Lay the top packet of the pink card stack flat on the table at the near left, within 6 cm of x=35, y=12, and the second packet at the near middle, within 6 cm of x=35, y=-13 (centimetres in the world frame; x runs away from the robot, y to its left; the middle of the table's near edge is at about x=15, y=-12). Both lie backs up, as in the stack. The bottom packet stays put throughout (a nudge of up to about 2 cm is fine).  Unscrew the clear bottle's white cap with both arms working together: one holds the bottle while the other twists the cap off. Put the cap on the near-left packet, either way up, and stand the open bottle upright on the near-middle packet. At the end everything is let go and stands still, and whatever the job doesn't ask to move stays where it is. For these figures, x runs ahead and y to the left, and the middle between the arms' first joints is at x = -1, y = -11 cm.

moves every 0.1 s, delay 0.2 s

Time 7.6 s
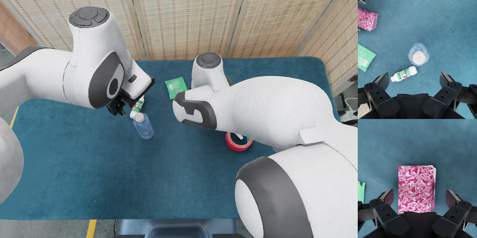C568 R517703342501600500552499414085e542567255 L459650325500600500439500421085e433545216

R499504503
R499503502
hold
hold
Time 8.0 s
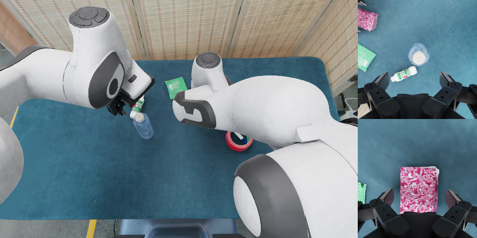C568 R516705343501600500552500414085e542568256 L459650325500600500439500421085e433545216

hold
R500498499
R500498499
R500498499
R500498499
R500498499
R500498499
R500498499
R500498499500500500460
R500498499500500500460
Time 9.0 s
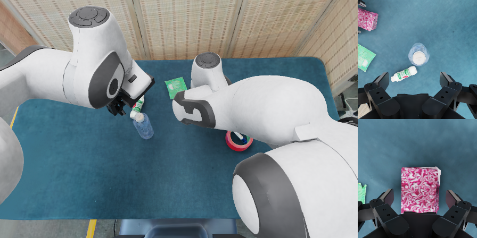C568 R516705344501600500552500414085e542568257 L459650326500600500439500421085e433545216

R500498499500500500460
R500499499500500500460
R501499498500500500460
R501500498499500500460
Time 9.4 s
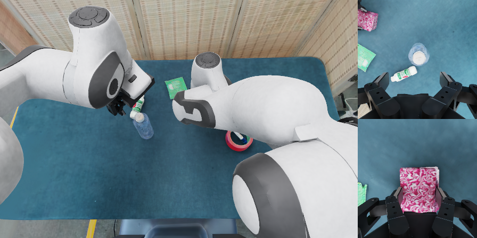C568 R516705344501600500552500414053e542568257 L459650326500600500439500421085e433545216

R501500498499500500460
R501500498
R501500498
R501500498
R501500498
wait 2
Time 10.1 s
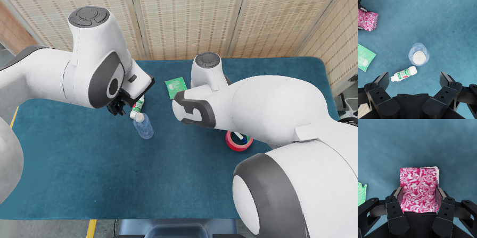C568 R516705344501600500552500415053e542568256 L459650326500600500439500421085e433545216

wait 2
R500492500
R500485500
R496469493
R492455485
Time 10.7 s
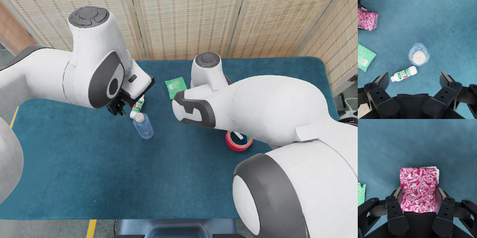C568 R516705343501600499552499415053e542568256 L459650326500600500439500421085e433545216

R485462472
R479473459
R475487451
R479497458
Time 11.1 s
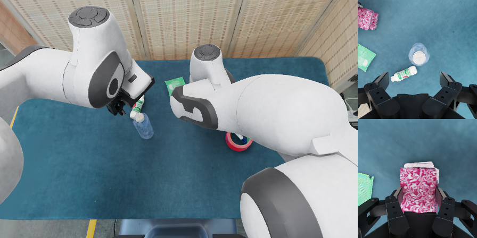C568 R515695342501600499553499415053e542563251 L459650326500600500439500421085e433545216

R479501460
R478502462502503502490
R477501459502503502490
R480500467502503502490
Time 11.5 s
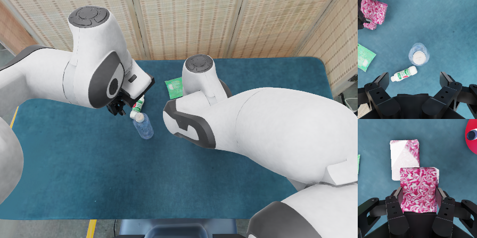C568 R509692328502600498554497416053e542557243 L459650326500600500439500421085e433545216

R479498465502503501490
R478497463502503501490
R475497459502503501490
R479498467502503502490
